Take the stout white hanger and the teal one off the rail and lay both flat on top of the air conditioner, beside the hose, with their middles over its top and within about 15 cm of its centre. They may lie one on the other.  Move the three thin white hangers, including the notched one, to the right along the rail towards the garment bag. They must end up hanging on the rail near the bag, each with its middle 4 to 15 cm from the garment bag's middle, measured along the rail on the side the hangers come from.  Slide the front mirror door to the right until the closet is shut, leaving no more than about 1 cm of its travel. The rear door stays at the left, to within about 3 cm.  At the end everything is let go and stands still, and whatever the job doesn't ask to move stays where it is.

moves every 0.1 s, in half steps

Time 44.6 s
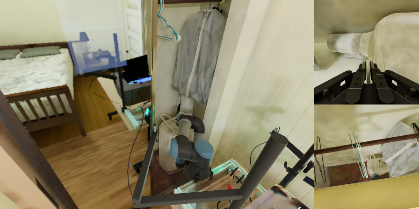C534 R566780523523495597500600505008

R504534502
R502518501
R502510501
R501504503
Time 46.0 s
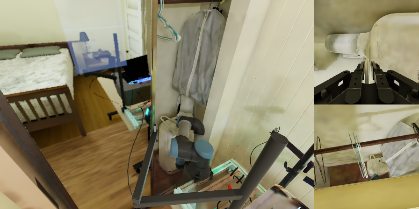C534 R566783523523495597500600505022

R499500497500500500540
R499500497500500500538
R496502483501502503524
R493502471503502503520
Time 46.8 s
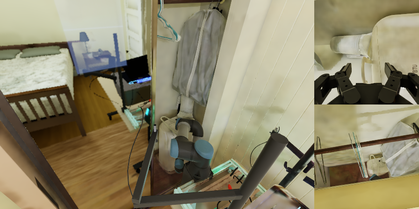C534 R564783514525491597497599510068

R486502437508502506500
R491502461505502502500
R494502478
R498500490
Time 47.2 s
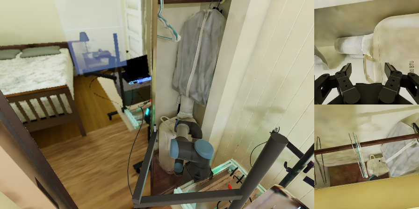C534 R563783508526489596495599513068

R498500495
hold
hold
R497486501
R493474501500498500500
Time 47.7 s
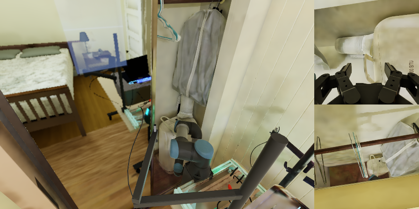C534 R563783507526489596495599513068

R485434500500496500500
R478398501502494501500
R470350504504490495460
R466310509506490492460
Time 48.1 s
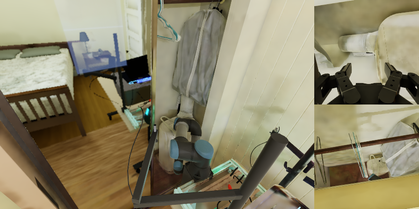C534 R560773507524488596496599513068

R464278512512488483460
R464258517514488478490
R464244517518488473460
R464238517522488470468
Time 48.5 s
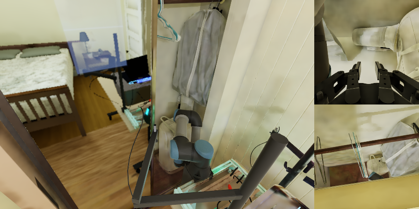C534 R556746509518482597503598518029

R464234512524490469482
R466234509527492468485
R466232503532492468490
R466232498534494467500
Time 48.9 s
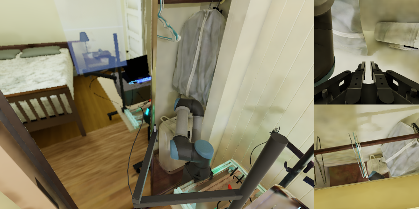C534 R552714510511470595514595529012

R465232489537496466500
R466234483538498462500
R467234477541498461500
R467236470542500459500
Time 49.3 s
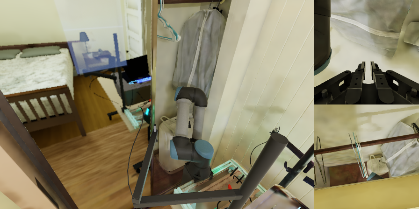C534 R548683509504454589527586543013

R469236462545502458500
R469236456547504457500
R470238450549506454500
R470238443550508452500
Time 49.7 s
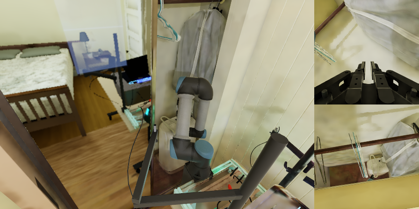C534 R545651505496438578542570558013

R471240437550512450500
R471242432549514449500
R471244426549518447500
R471244422548522447500
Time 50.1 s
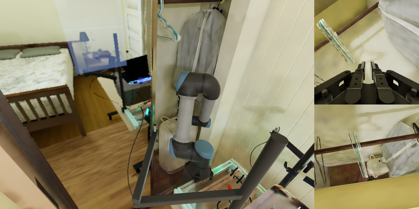C534 R541621498485425565557547567013

R471246417545526448500
R471248413543528447500
R471250413538530449500
R472252411535532450500
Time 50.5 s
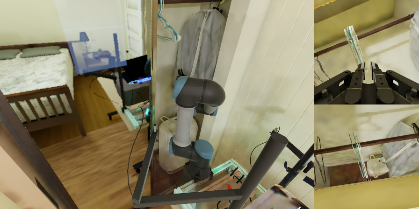C534 R538591488475419553572521566013

R475262423526526457500
R479270434517520462500
R484280452507512470500
R487288466498504475500
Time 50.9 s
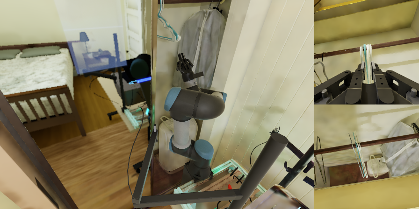C534 R536563481466420549580504560013

R490298478492498479500
R491308485488494482500
R487340501484496482500
R478370514481498483500
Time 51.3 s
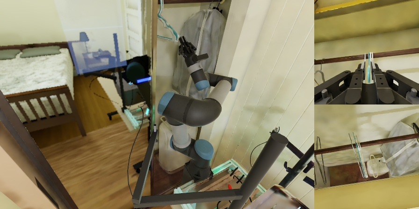C534 R536541480460425552579500562013

R468414534479504484500
R459448549477508483500
R457474553479510484500
R457492553480510485500
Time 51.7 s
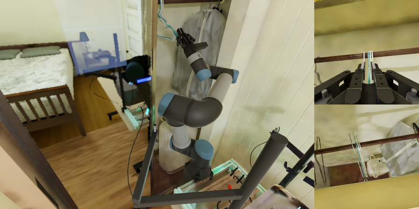C534 R532533485457432559580501559013

R467498540488508488500
R478500525491504491500
R485500513496502494500
R493500506
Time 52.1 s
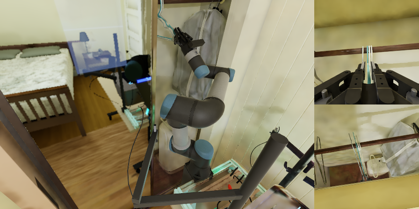C534 R529533489456437563582500557013

R495498502
hold
hold
hold
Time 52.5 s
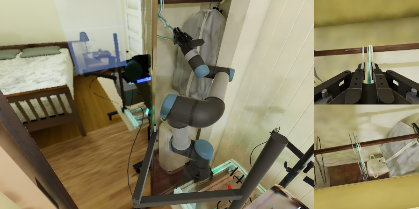C534 R528533489455437563582499557013

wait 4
R498508504
R497516507
R494526515
R491534520
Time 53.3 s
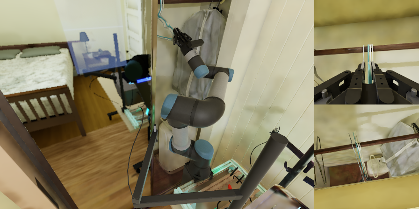C534 R527534490455437563582499558013

R490536522
R490536522
R495528517
R497520512
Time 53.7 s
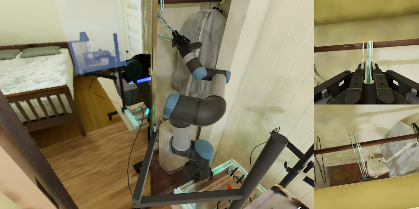C534 R526537492455437563582499558013

R499514508499500502488
R500510504499500502488
R501506503499500502488
R501504503
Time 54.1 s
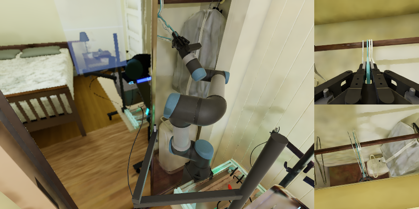C534 R526539493455437563582500558007

R501502503500500500493
R502502501500500500493
R500500500500500500493
hold
R500490500502500501493
R499478502503500503493
R503468497508500506493
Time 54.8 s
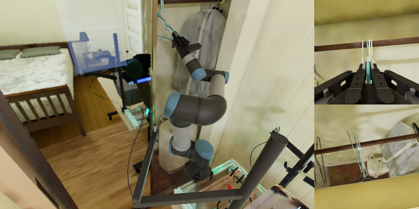C534 R526538493455436563582500558007

R506458492512500507493
R518468473519500513493
R528480456525500518493
R541510437531500520493
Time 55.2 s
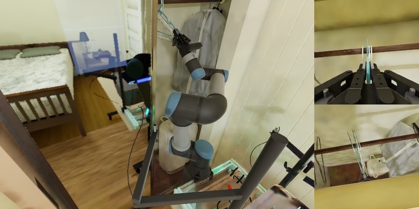C534 R528535491459430559582500558007

R551536424535500524493
R543582438527500518493
R531620455517500512493
R516656474507500503493
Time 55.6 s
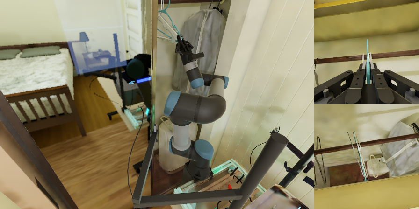C534 R533543484465421550582500558007

R505680489501500498493
R494698504493500495493
R487712514490500493493
R481720522488500493493
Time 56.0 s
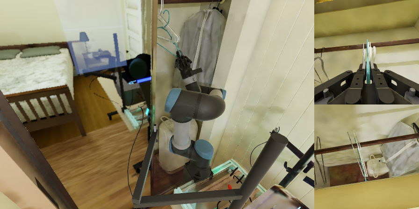C534 R533566484464422551582500558007

R477726527487500490493
R474728530487500490493
R473730532487500490493
R478732536481498498493
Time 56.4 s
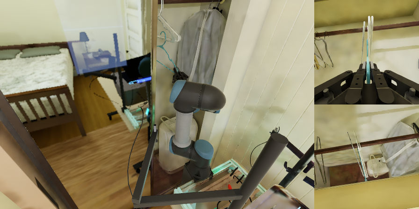C534 R530594488461427556582500558007

R483732538474494508493
R497734547463486530493
R510734552450480548493
R521738557443478565493
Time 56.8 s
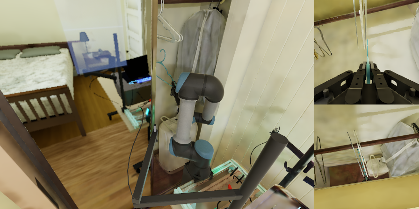C534 R530622494465432564578516560007

R529740559439478574493
R534742557438480576493
R538746554440482576493
R542748549444486573493
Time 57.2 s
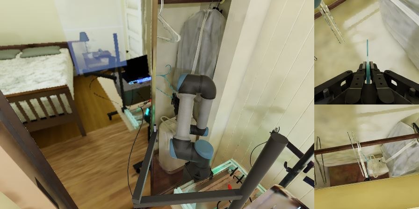C534 R534651501479441578562554557007

R543750545445488570493
R545750537449494565493
R545752533453498562493
R548752525456502555493
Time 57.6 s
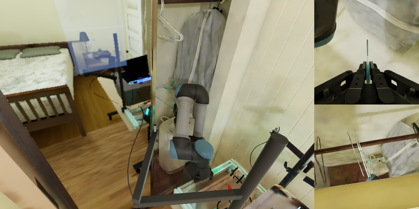C534 R539681506490455589541579544007

R548752519460506552493
R551752514462510547493
R551752509464512543493
R553752504466514542493
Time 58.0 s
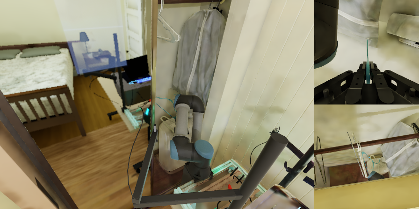C534 R545711509501470595525592529007

R555752500468514538493
R556752496470516537493
R558752493472516538493
R559746491478516536493
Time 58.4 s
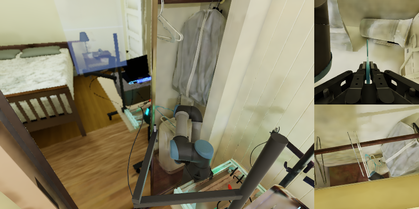C534 R551741509511484598511598515007

R559740491482516536493
R555716494488516527493
R552694497491514520493
R540658498495510511493
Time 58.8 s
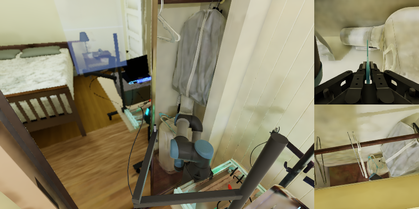C534 R558767508518492598500600508007

R530628500497508507493
R519600502500504504493
R512578503
R505552502
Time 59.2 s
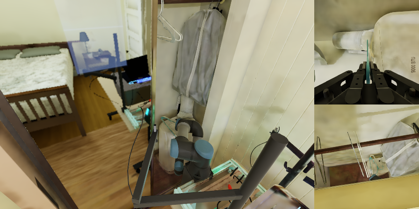C534 R560780507521493598498600508007

R504534502
R504518502
R503510503
R503504503
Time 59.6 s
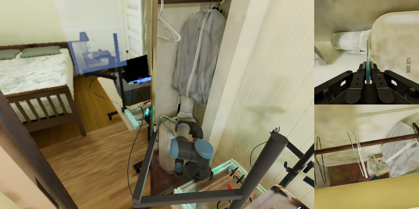C534 R560783507521493598498600508007

R503502503
hold
hold
hold
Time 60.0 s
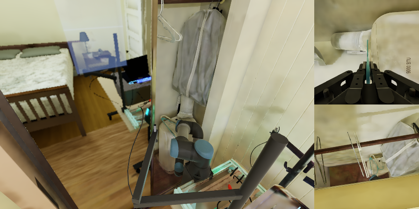C534 R561784508521493598498600508007

hold
hold
hold
hold
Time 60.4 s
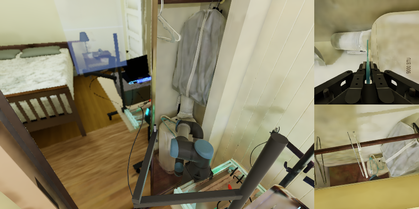C534 R561784508521492598498600508007

hold
hold
hold
hold
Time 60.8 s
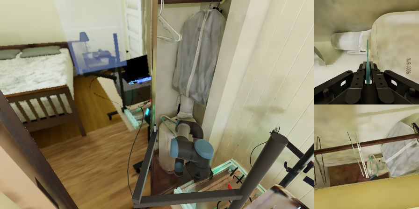C534 R561784508521492598498600508007

hold
hold
hold
hold
hold
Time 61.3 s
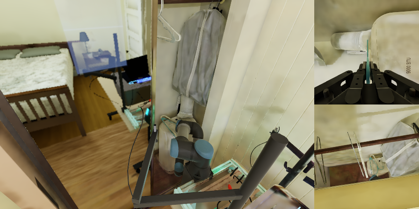C534 R561784508521493598498600508007

hold
hold
hold
hold
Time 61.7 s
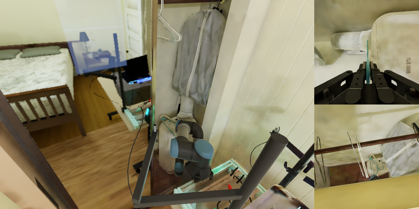C534 R561784508521493598498600508007

hold
hold
R500500500500500500540
R498500499500500500540
R498500499500500500540
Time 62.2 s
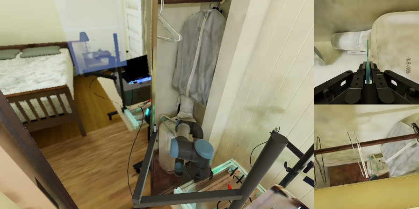C534 R561784508521493598498600508011

R498500499500500500540
R499500497500500500540
R501500498500500500539
R498502490504500502525
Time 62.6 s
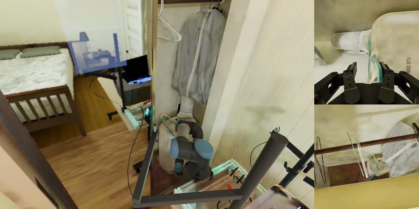C534 R560783507521492598498600508049

R496502485507500503521
R488504464516500509517
R481504448525500513506
R475504432532500516500
